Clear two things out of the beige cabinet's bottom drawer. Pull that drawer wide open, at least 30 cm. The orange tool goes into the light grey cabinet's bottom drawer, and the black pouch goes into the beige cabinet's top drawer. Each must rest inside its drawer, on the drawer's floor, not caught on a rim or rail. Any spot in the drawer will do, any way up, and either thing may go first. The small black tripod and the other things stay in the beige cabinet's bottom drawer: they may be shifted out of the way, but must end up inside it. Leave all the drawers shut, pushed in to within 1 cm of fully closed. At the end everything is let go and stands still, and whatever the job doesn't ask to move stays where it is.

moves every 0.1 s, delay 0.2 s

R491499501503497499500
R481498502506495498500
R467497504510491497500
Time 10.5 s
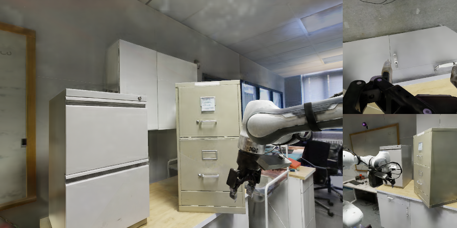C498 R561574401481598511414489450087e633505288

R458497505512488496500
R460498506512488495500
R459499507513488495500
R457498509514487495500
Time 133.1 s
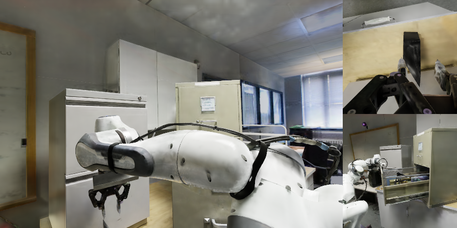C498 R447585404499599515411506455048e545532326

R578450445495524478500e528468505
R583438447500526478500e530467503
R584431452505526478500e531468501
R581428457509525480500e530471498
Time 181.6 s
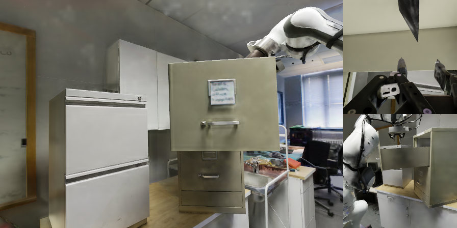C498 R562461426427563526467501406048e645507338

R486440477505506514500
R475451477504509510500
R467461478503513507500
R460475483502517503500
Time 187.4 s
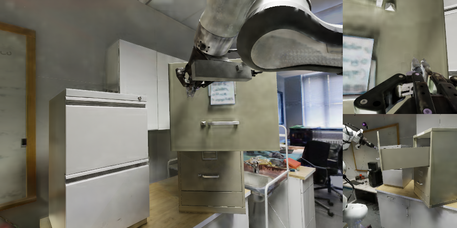C498 R517477389481550585402499478009e633500304

R503500523501501498500
R504501529
R506501538
R507502546
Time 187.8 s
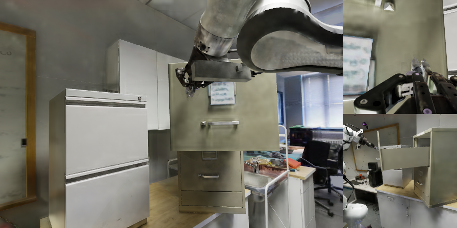C498 R517477389480549585402498478009e633500305

R510503557502502497500
R511504564502503497500
R511504562502504497500
R512505564502504496500
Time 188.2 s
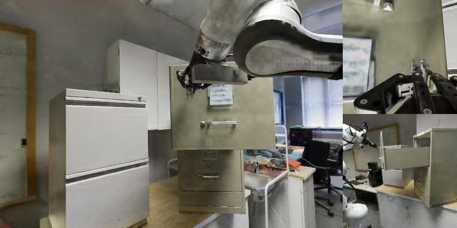C498 R517477397479549585403497478009e633500306

R513506565501504496500
R512507559501504495500
R513507561501504495500
R513507563501504495500
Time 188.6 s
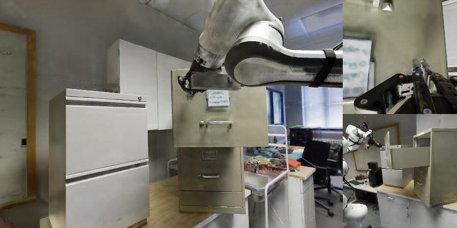C498 R519477410479547586402496479008e632500308

R512505558501504496500
R513505561501505496500
R514504564501505496500
R513503560501505496500
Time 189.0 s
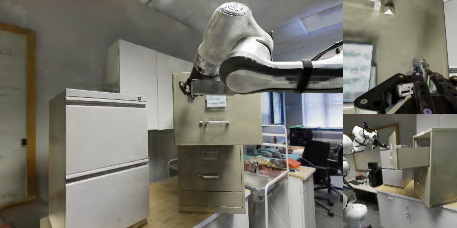C498 R521479422481546586402497480008e630499310

R513502563501505496500
R514502566501505496500
R513501561501504496500
R513502564501505496500
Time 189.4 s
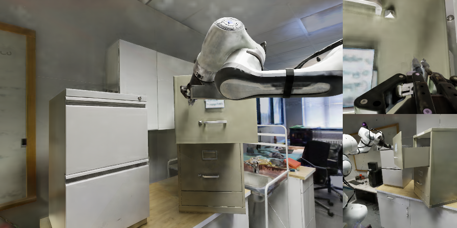C498 R523480433482546587402496481008e627498312

R514502566501505496500
R513502561500505496500
R514502563500505496500
R514503565500505496500
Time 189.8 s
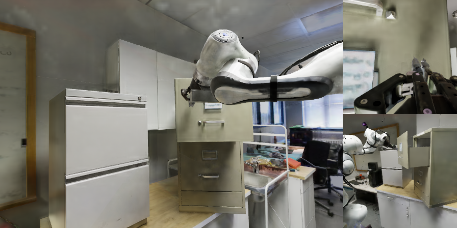C498 R525481447484544588401497483008e622498317

R512502560500504496500
R513502563500504497500
R513502566500504497500
R512502561500504497500
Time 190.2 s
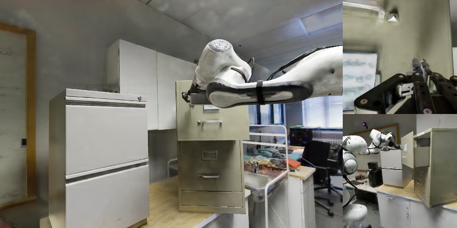C498 R528482458485544589401497485008e618497320

R512502563501505496500
R512502565501505496500
R511501560501505497500
R511501562501505497500
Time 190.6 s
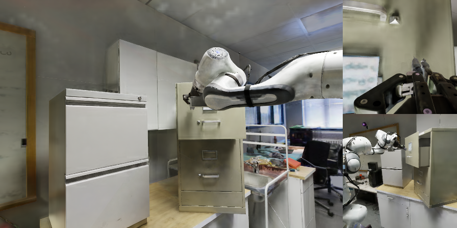C498 R530483470486544589401497486008e612498325

R511502563502504496500
R510501559502504496500
R510501555502504496500
R508501548501504496500
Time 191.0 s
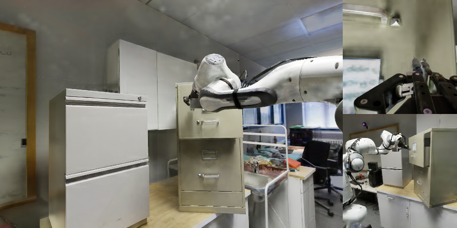C498 R532483482488543589401497488008e605499331

R507500542501503496500
R506499538501503497500
R505499535501502497500
R505499534502502497500
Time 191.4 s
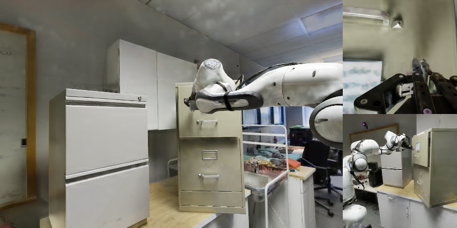C498 R534484492489543590401497490008e599501337

R505499534502502497500
R505499528502502497500
R504498522502502497500
R502492505501502497528
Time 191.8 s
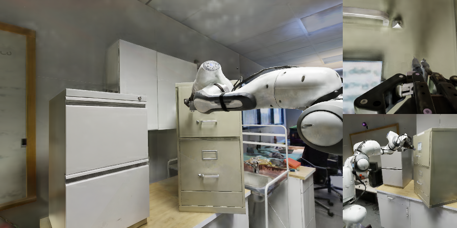C498 R534484496490543590401497490008e597502340

R500486489501502497528
R500482480501502497525
R498479468500502498540
R496480459498501499533
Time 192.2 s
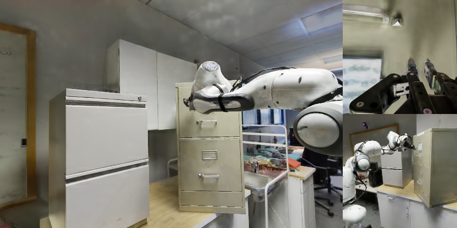C498 R534482497491541591400499490025e596503340

R495484456497501500524
R496492465496501500515
R497497468496501500532
R497500472496501500525
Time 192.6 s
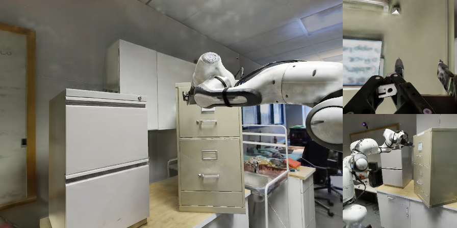C498 R533474487491539592400500491063e599501336

R497500474497501500522
R496500475497501500513
R497501478497501500500
R498501479496501500500
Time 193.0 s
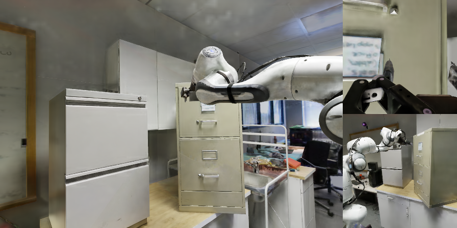C498 R533472483491539592400500491085e602500334

R498502481496501499500
R498501481497501499500
R497501482497501499500
R497502484497501500500
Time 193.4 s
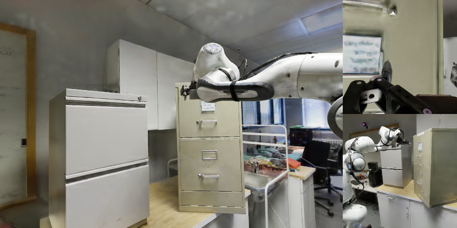C498 R533471479491540591400500490088e603499332

R498503486497502500500
R499504489497502500500
R499505490497502500500
R498505490497501500500
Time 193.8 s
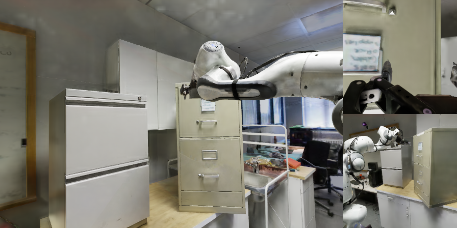C498 R532470477491540591400500490088e604499331

R498505491497501499500
R498503492
R499501494
R500500497
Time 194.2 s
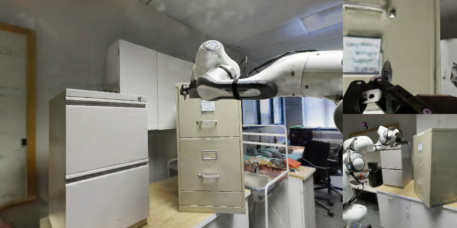C498 R532471476492541591400500491088e604499331

hold
hold
hold
hold
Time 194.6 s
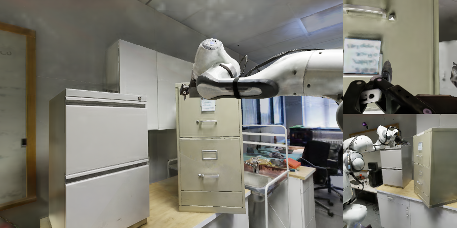C498 R532471474492542590400500491088e605499330

hold
hold
hold
hold
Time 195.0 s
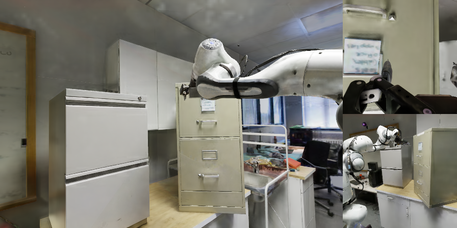C498 R532471474492542590400500491088e605499330

hold
hold
hold
hold
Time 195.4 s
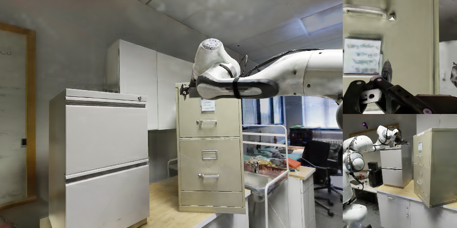C498 R532471474492542590400500491088e605499330

hold
hold
hold
hold
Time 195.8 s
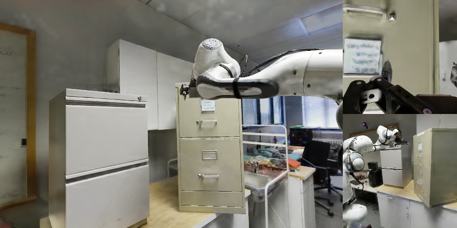C498 R532471474492542590400500491088e605499330

hold
hold
hold
hold
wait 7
done
